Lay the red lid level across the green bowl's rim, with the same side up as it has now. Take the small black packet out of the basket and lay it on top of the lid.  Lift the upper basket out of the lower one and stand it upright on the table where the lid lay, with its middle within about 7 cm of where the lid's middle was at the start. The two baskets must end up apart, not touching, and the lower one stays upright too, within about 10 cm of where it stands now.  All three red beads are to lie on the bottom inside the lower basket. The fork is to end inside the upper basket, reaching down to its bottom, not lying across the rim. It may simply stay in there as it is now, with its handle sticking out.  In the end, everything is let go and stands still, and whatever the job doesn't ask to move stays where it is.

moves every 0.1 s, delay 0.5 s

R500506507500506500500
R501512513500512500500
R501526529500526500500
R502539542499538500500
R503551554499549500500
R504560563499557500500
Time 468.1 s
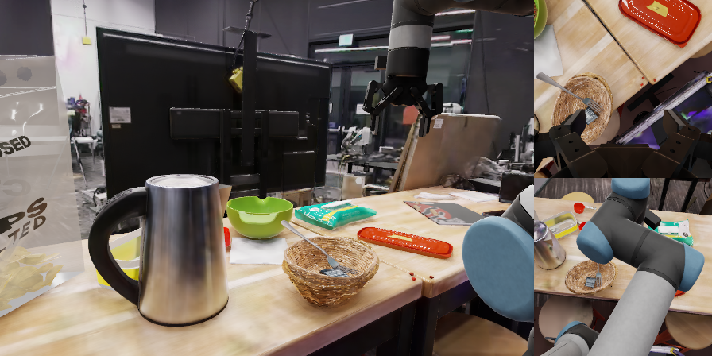C510 R565507419499600502599501489085

R504565567499562500500
R505568570499564501500
R505569571499566501500
R505570571499566501500
R505570572499567501500
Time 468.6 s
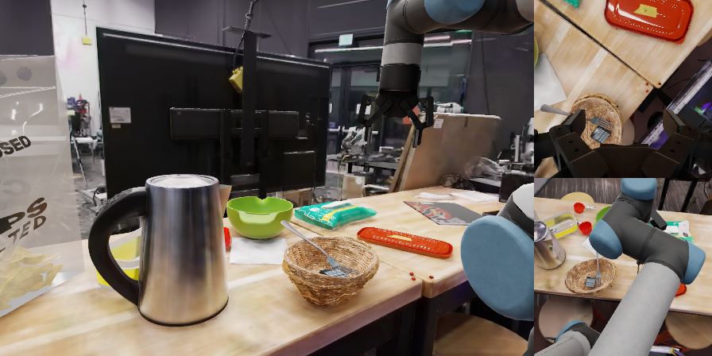C510 R565514428500600502592501461085

R504570572499567500500
R504570572499567500500
R504569573499566500500
R504565568499562500500
R504560563499557501500
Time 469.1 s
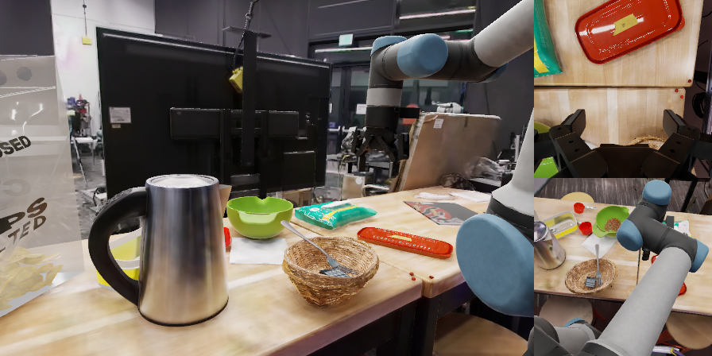C510 R566534450500600501548501412085

R504549551499546501500
R504539540499537500500
R503526526499524500500
R502516515500515500500
R502509508500508500500
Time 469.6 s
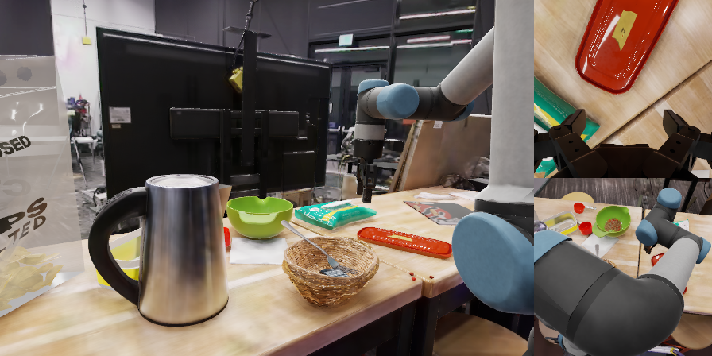C510 R567554471500600501482501402085

R502505504500504500500
R502503502
R501502501
R501502500
hold
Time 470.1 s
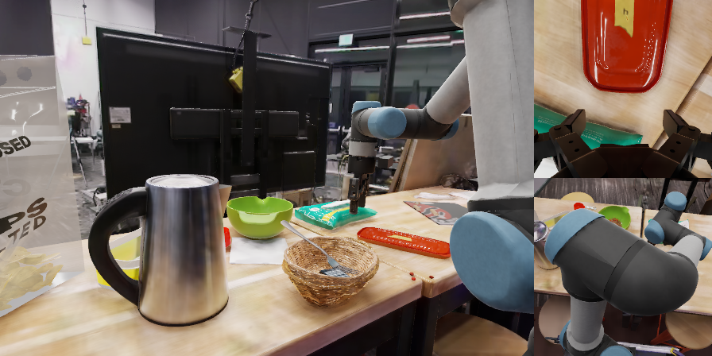C510 R568564482500600500449500414085

hold
hold
hold
R499507500500500500465
R499513501500501500465
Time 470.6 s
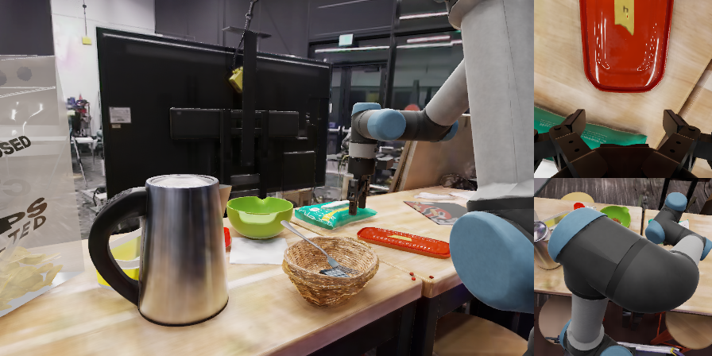C510 R568565483500600500446500416085

R497524502500501500465
R496534502
R496534502500502500478
R496532501500502500492
R496523500
R497515499
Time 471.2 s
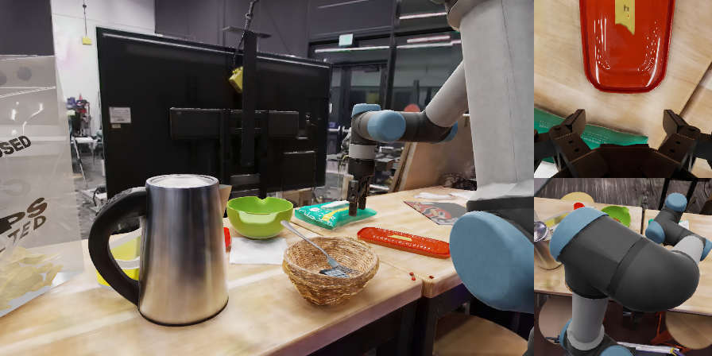C510 R568567484500600500446500416072

R497510499
R497506499
R497505499
R498504499
R508502492
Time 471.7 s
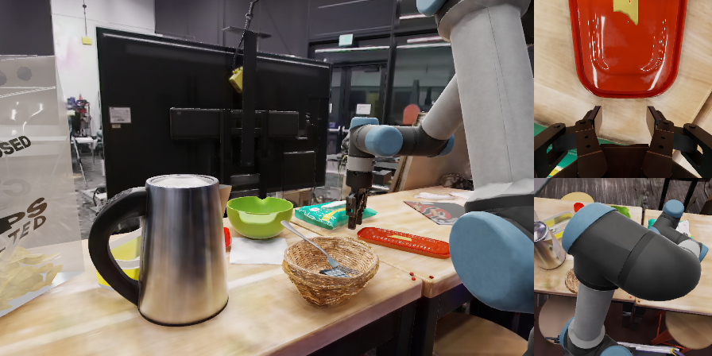C510 R568576485500600500444500417050

R518501486
R536500474
R551498465
R562497459
R568497455
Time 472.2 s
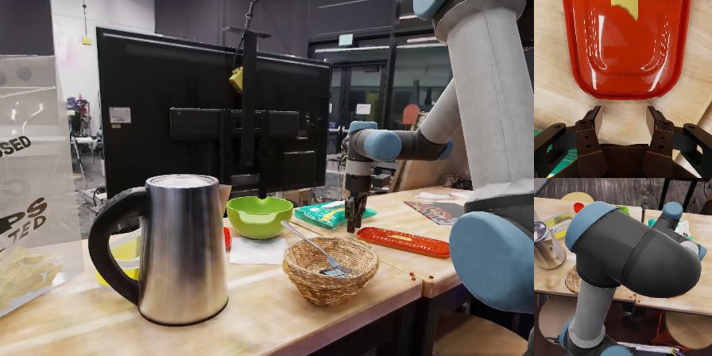C510 R568578485500600500444500417050

R560497460
R551497466
R534486477500499500495
R520475487500499500495
R515460491503496501495
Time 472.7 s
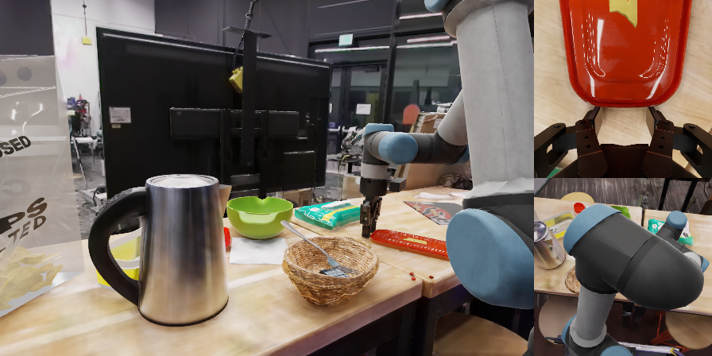C510 R579579477500600500444500417050

R513448492506494501490
R522449486513487503500
R530454481519482504500
R545466471528473506500
R557476464535466507505
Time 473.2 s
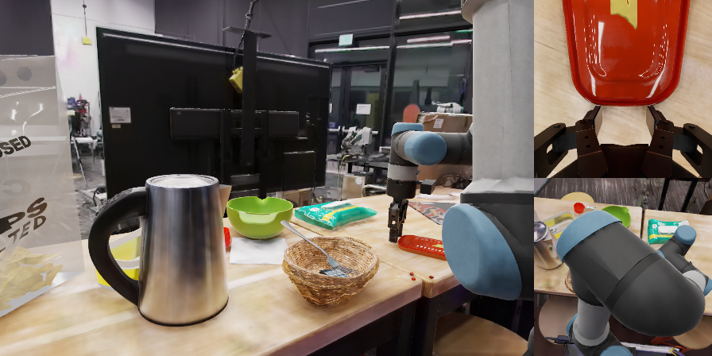C510 R592576468500600500444500417048

R566483458541460507505
R569487455543458507505
R554490464536466505505
R553491465535467505500
R543492472530473504500
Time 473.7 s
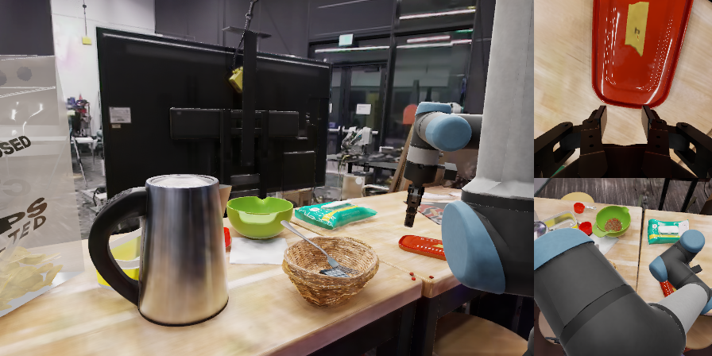C510 R602563462493598517460513409040

R544493472530473505500
R538493476526478504500
R541493474527476505500
R537493477525479504500
R541493473527476505500
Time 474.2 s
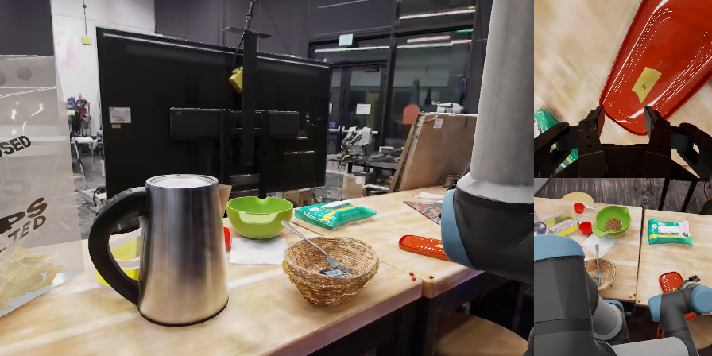C510 R618560451476587543489542410045

R537492476525479504500
R542498473529475505500
R535499478524479504500
R542506473529474506500
R542518472531472506500
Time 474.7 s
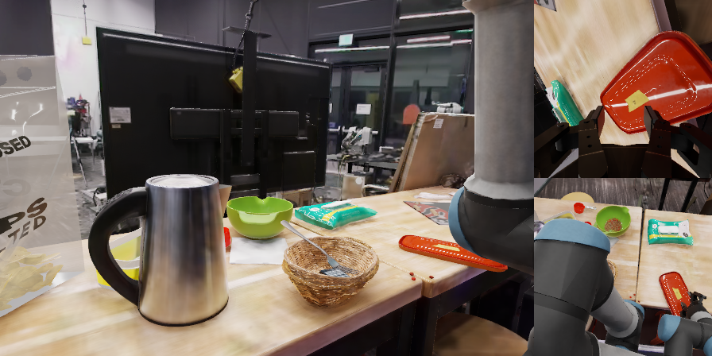C510 R630559443458572556508564424045

R544530470534469507500
R537534474530473506500
R529534479525477505500
R519525486517485504500
R512516492511491502500
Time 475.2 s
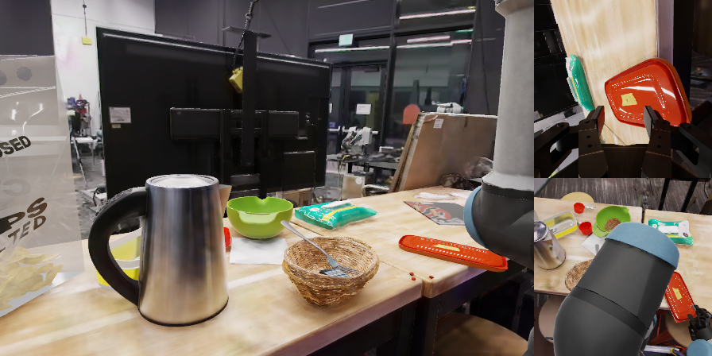C510 R641560436441553560521582447045

R507508495506495501500
R504503498503498500500
R502501499
hold
hold
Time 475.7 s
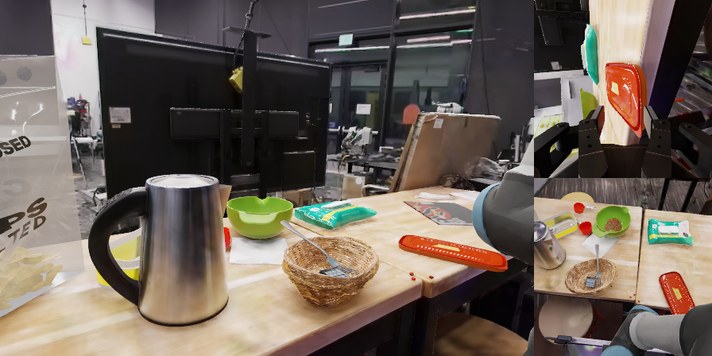C510 R651569428423533554526594478045

hold
hold
R495504503502500503500
R490510506504500506500
R480517513506500509500
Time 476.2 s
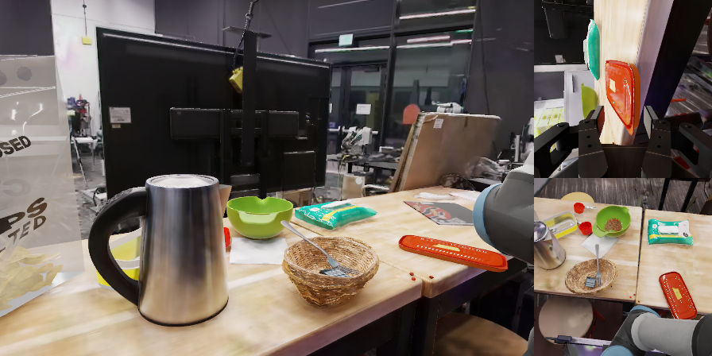C510 R652571428421531553526595483045

R471523519507500512500
R469522520506500510500
R469518519504500508500
R477512514503500505500
R483508509
R489505506
R492504504
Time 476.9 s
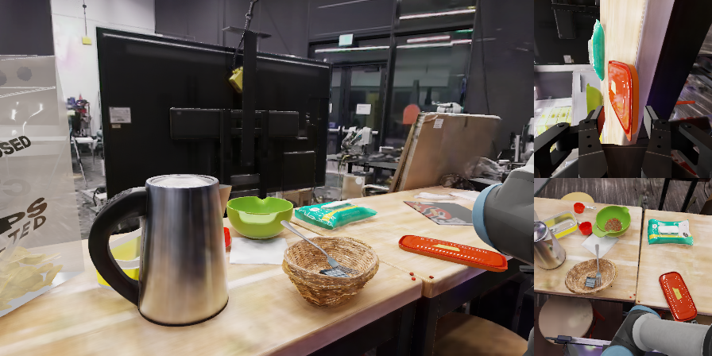C510 R648575431419522555518598488045

R493503503500499500460
R493503503500499500460
R494502503500499500460
R495502502
R496501502500500500468
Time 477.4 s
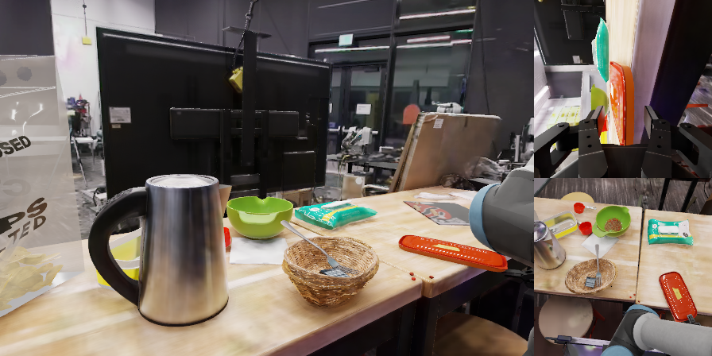C510 R643578434419517555515598490045

R497501501500500500483
R497501501500500500485
R497501501499500500485
R498501501499500500485
R498500500
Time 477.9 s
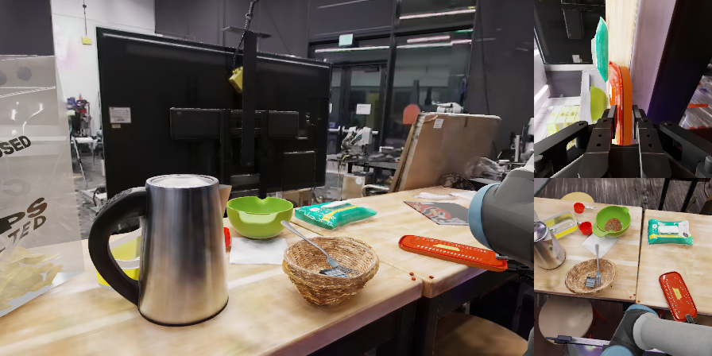C510 R642578435418517555515598491015

hold
hold
hold
R499490501
R498481502
R492462505
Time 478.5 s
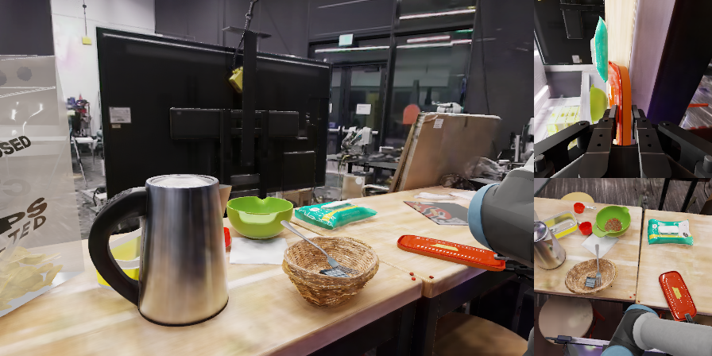C510 R641578435418518555515598490015

R487446509
R476433516
R467425522
R454423529501499501488
R445423534501498501488
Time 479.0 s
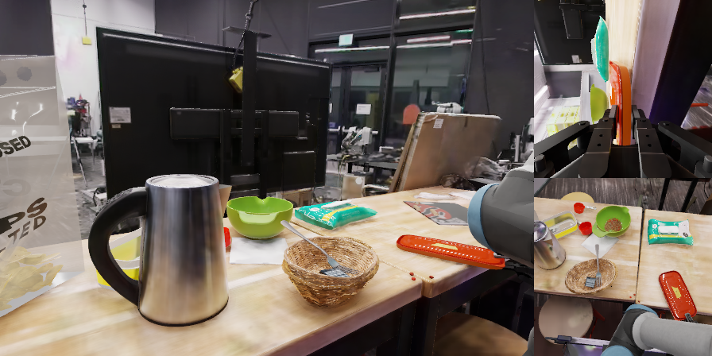C510 R641576435418518555515598490014

R431432539500494501488
R421440542500489501490
R410457543500482501490
R402471544500476501490
R396483544500471501490
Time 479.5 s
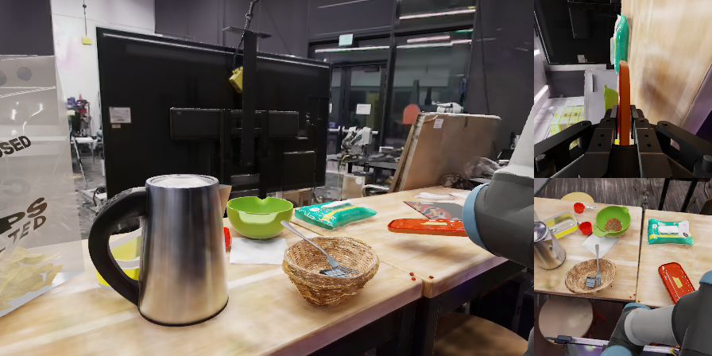C510 R633557440418518555515598490012

R392491545500468502490
R390496545500466502490
R389499545500465502490
R388501545500465502490
R388502545500465502490
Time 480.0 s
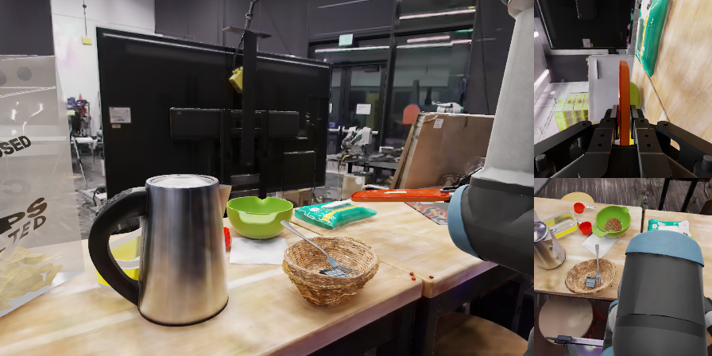C510 R609541453411517543516598492012

R388503545500465502490
R388503545500464501490
R389503544499465501490
R390503543499465501490
R400503539499468501490
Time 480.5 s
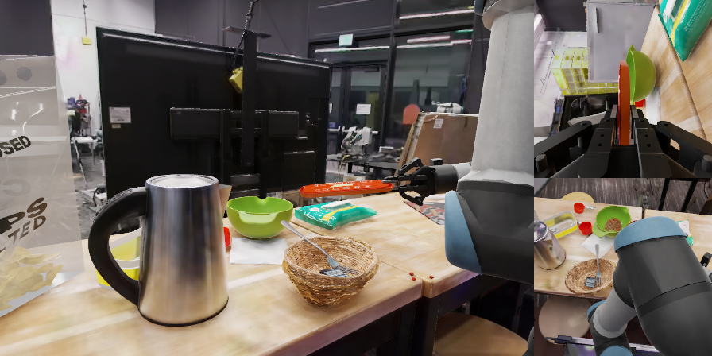C510 R577540467402516509516599498012

R410503535500471501490
R429503527500477501490
R445503521500482501490
R464503513499489501490
R479503508499493501490
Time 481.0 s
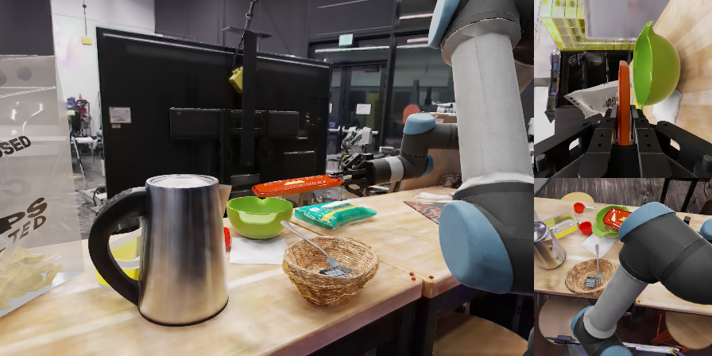C510 R541540483406515469514599504012

R489502504499497501490
R495502502
R498502501
R500502501
hold
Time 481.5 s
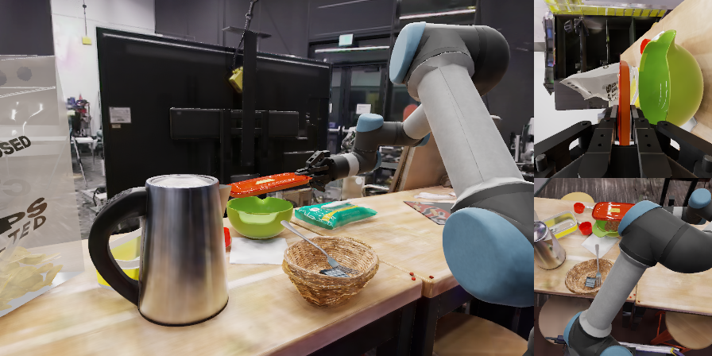C510 R524540489414514452512599507012

hold
hold
hold
hold
hold
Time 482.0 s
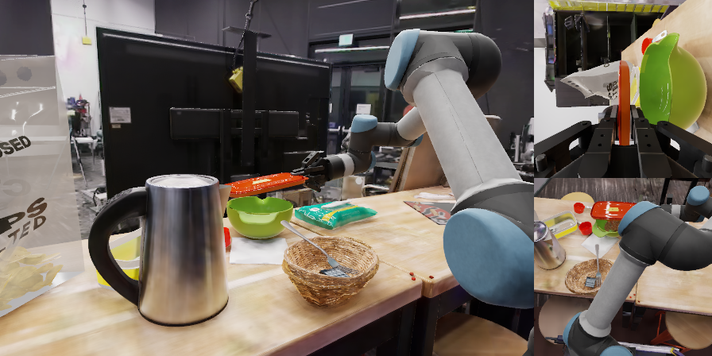C510 R522541490415513450511599507012

R499508499
R497516498
R496522497
R495526496
R496521496
R497515497
R497509497
R498506498
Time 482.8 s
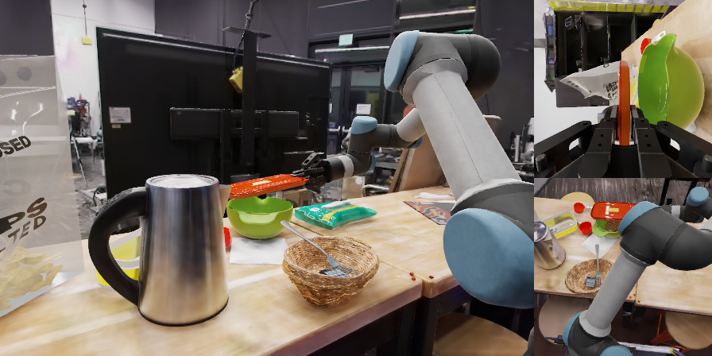C510 R521543490414513450511599507012

R498505498500499499540
R498506498500499499540
R498506498500499499540
R499507498500500500540
R499506498500500500540
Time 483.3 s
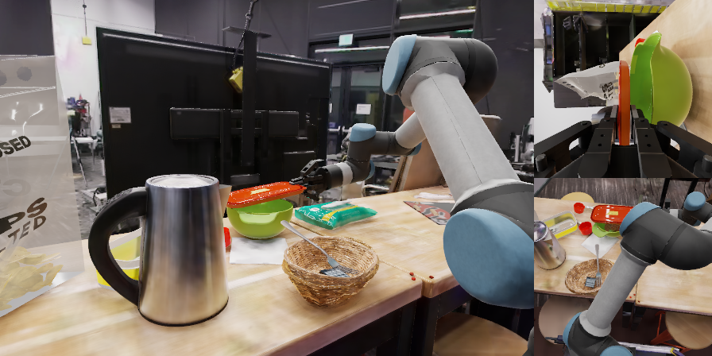C510 R521548490414513450511599507012

R499506498500500500540
R499504499500500500527
R499503499500500500526
R499502499500500500518
R499501499500500500505
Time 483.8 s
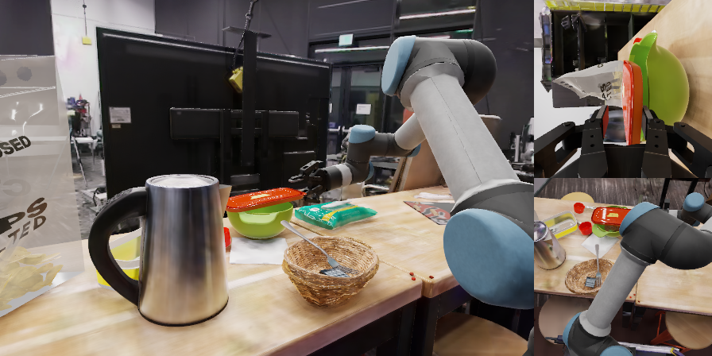C510 R520550489414514450512599507051

hold
hold
hold
hold
hold
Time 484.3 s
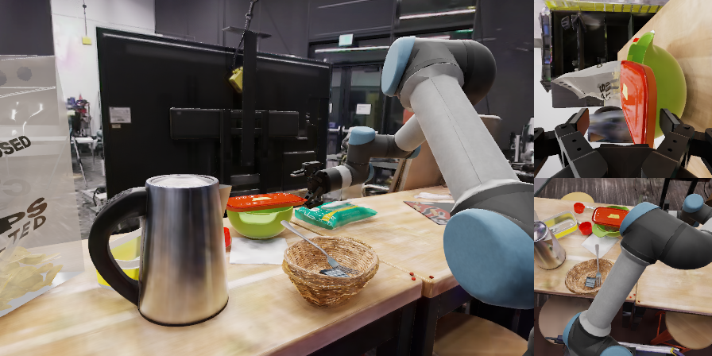C510 R520551489414514450512599507078

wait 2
R509498505
R517497510
R526495514
R532493516499501499500
R534489506498504495500
R535484495498508491500
R537477476496514483500
R539471461495519477500
R533473445494524471482
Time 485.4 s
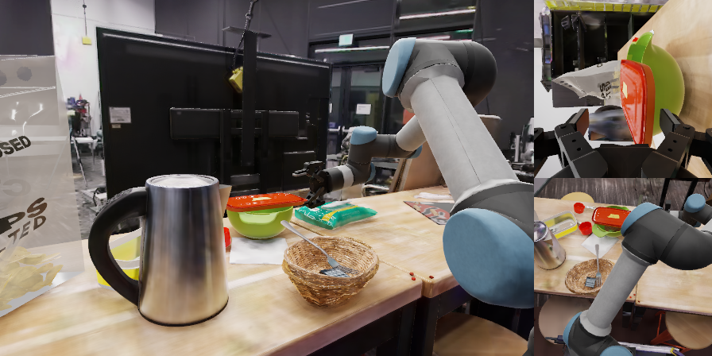C510 R523550490415514450512599507078

R527478433493527468482
R516489418491532463482
R507498407491536459490
R500505397490539455494
R496509388489542451500
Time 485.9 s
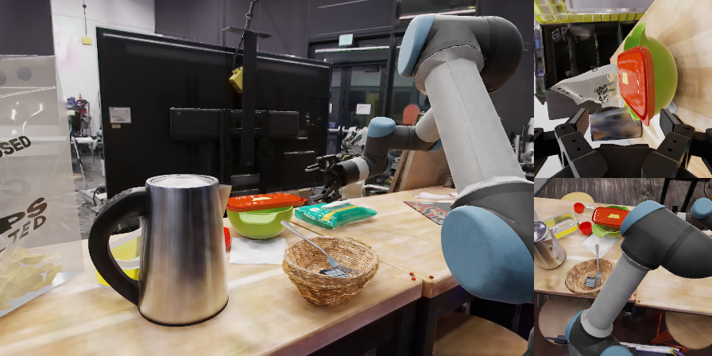C510 R533545487412523458524597502078

R493512380489545448500
R492513372489548445500
R492514367489551443500
R493514362489553441500
R495514363490553441500
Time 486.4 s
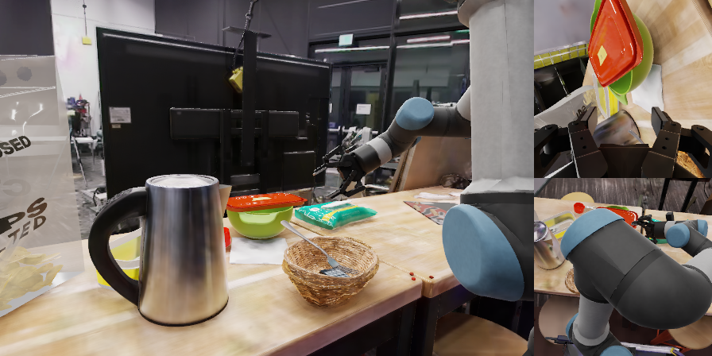C510 R537542464417552479556581482060

R496513365492552442500
R497519376494547447500
R498524387496542453500
R499525408498534462500
R500526429500526471500
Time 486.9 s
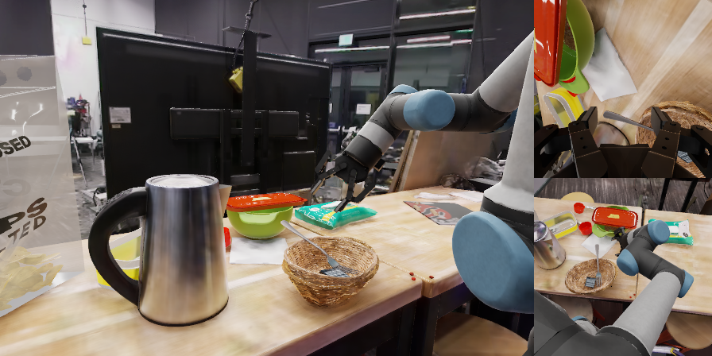C510 R533547430449586495574541447060

R501519454501516481500
R501512474501509489500
R501507487501505495500
R500503494500502498500
R500502498
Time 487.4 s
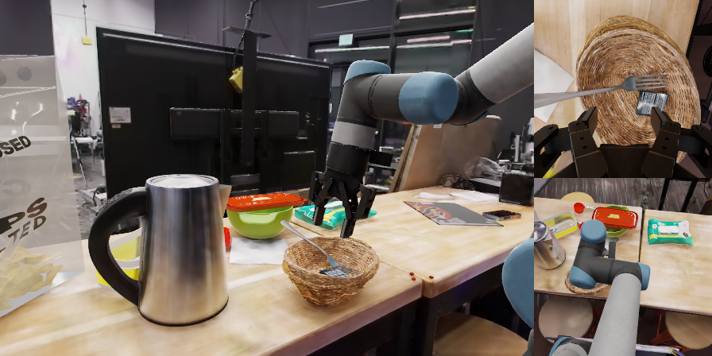C510 R531552402487599498560506420060

hold
hold
hold
hold
hold
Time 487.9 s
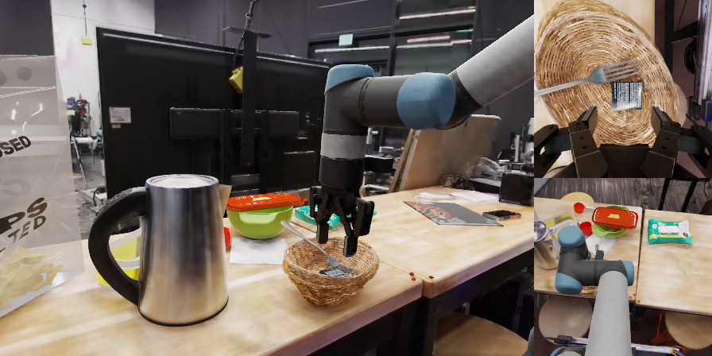C510 R531556393500600500552500414060

R500508497500499500500
R500517494500498500500
R500527495
R500534496
R500533497
R500530498
R500522499
R500515499
R499510501
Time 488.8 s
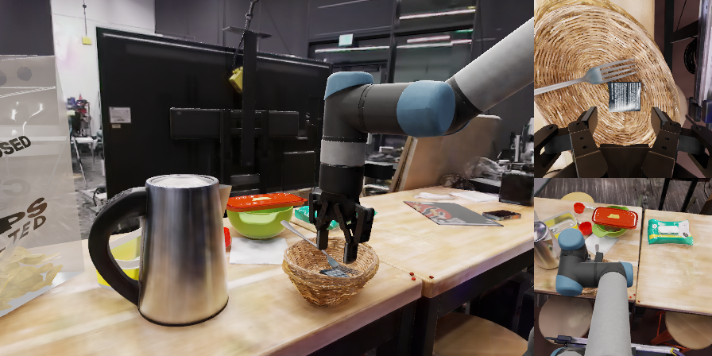C510 R531560392500600500552500415060

R498507502
R498506503
R498505503
R499504502
R499503502
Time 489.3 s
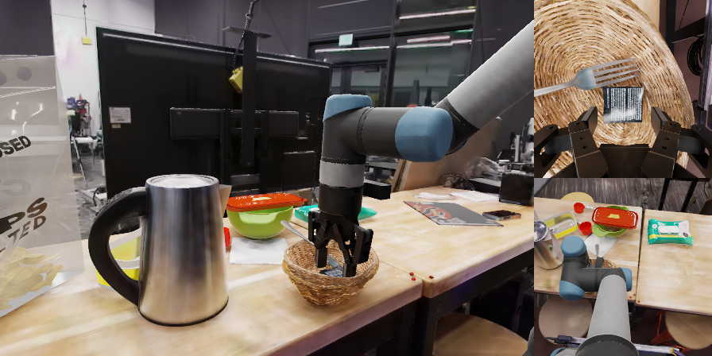C510 R531568392500600500553500415060

R499502501500499500460
R500501501500500500460
R500499501500500500460
hold
R500498501500500500460
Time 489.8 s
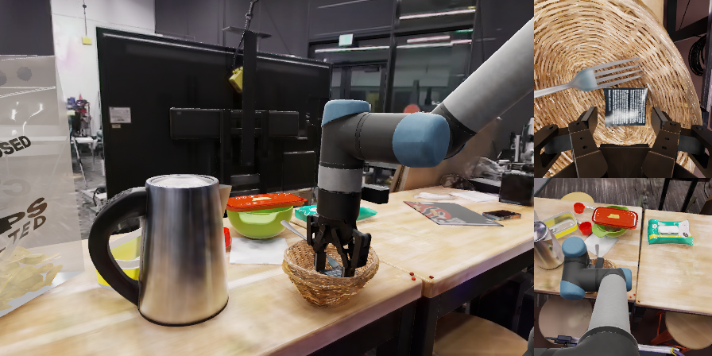C510 R531570392500600499553500415060

R500498501501500500460
R500498501501500500460
R500498501501500500460
R499498501
hold
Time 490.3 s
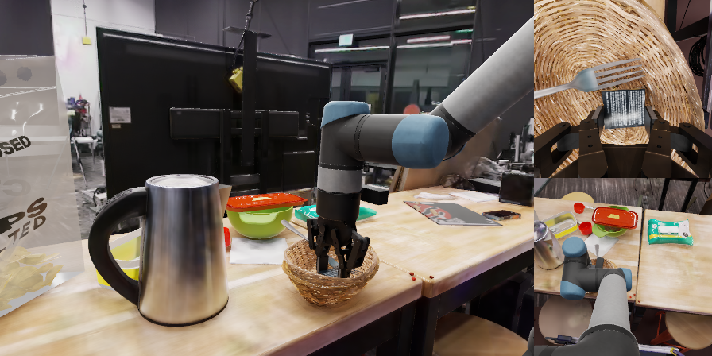C510 R531570392500600499553499415043

hold
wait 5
R500491499
R499481499
R497462501
R495446503
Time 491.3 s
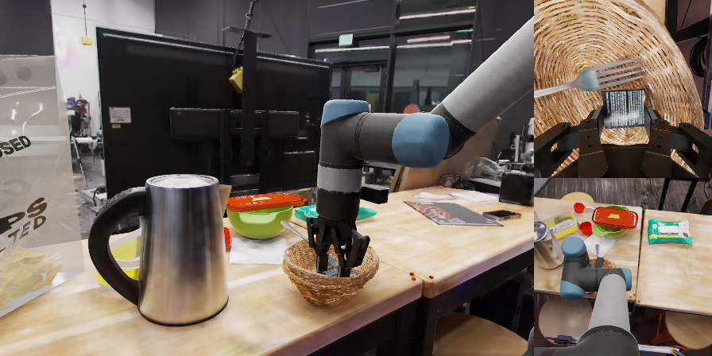C510 R530570392500600500553500415043

R491440512
R488439521
R482448539
R477458555
R471468574
R466477588
R463482599
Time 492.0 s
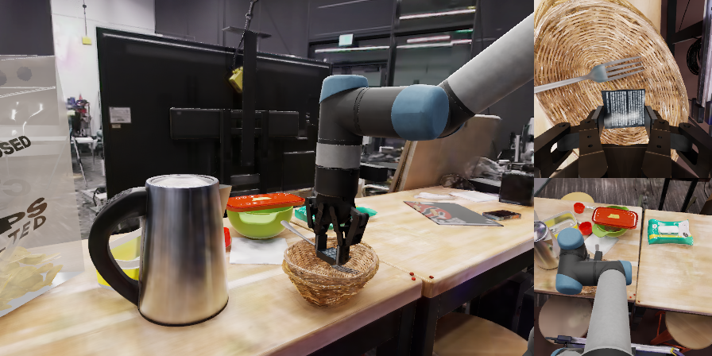C510 R529558394500600500553500415043

R461486605
R460488609
R459490612
R459492612
R459493612
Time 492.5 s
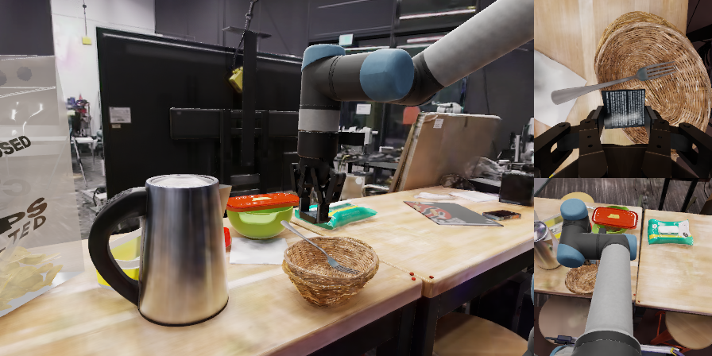C510 R520545414500600501553501415043

R464498602
R468502592
R475515574
R480526559
R487532542
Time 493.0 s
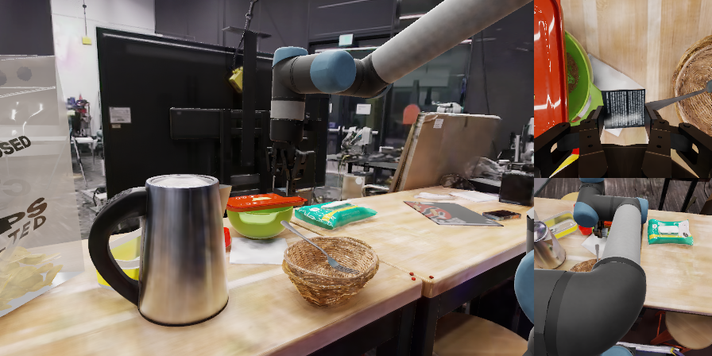C510 R508540446500600501553501415043

R491534530
R495527521
R497519515
R499513511
R499509509
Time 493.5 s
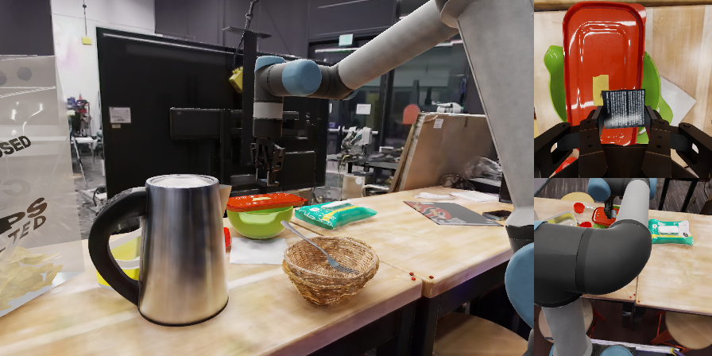C510 R499542469500600501553501415043

R500508507499500500517
R501507506499500500517
R501506504499500500517
R502505503499500500517
R502505502500500500515
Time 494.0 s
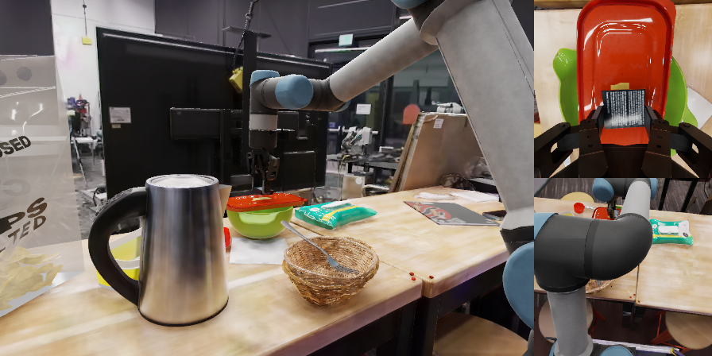C510 R497548475500600500553500415043

R502504502
R502504502
R502504501
R502503501
R502503500
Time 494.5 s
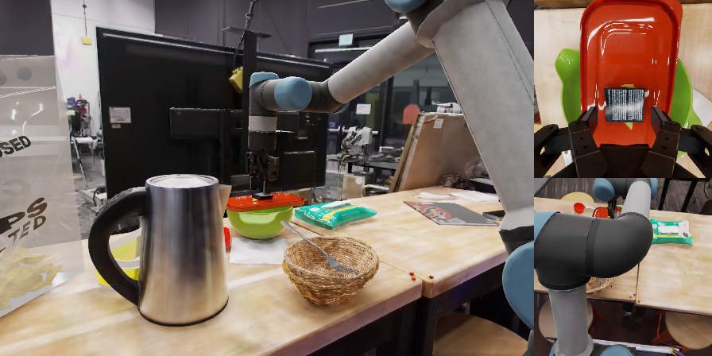C510 R497549476500600500554500416060

hold
hold
hold
hold
hold
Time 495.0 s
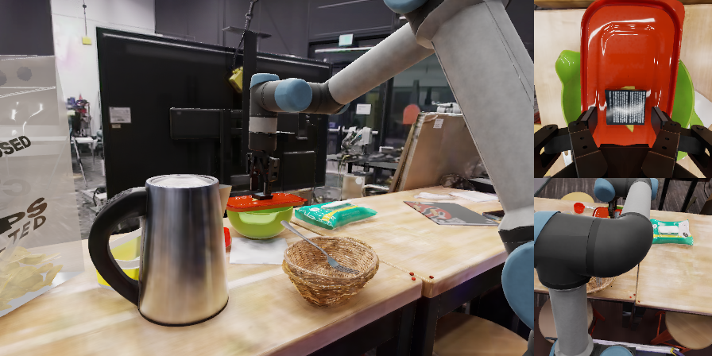C510 R497550476500600500554500416060

R499488500
R499478499
R502468492500501500500
R504460486
R510465468500503500470
R515472453500504500470
R522483429500506500470
R529491411500508500490
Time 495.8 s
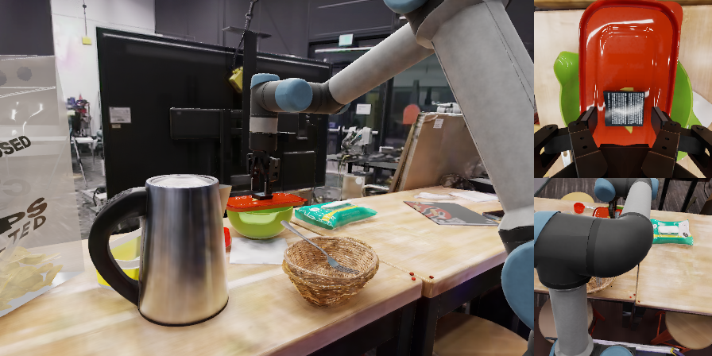C510 R498549476500600500553500415060

R534497396500509500483
R537500387501510500500
R539502383501510500500
R540503380501511501500
R541504380501511501500
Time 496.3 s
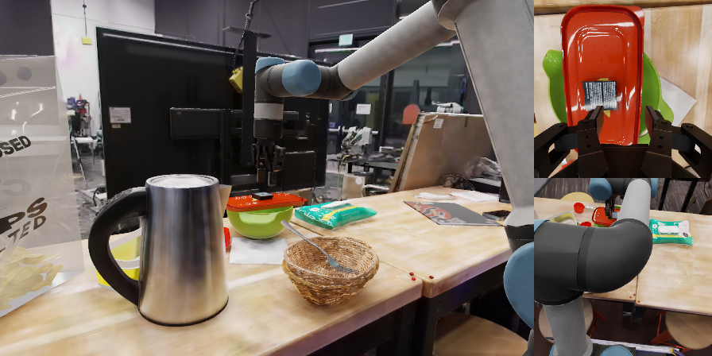C510 R502541463501600499550499413032

R541505379500511501500
R541505379500511501500
R541505379500510500500
R538505387500510500500
R536505395500509500500
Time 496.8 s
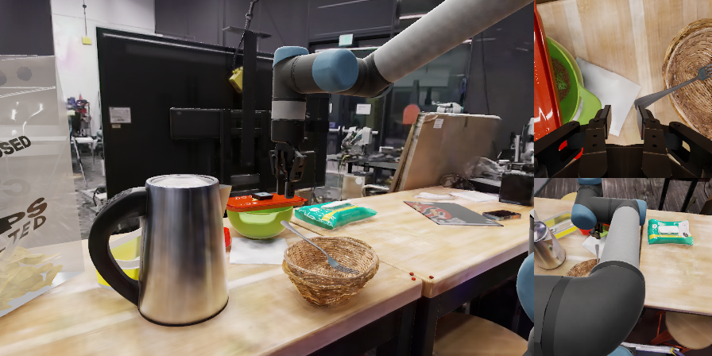C510 R513542429501600500540499408030

R529510414500507500500
R524516431501506500500
R517522452501504500500
R511526468
R506520481
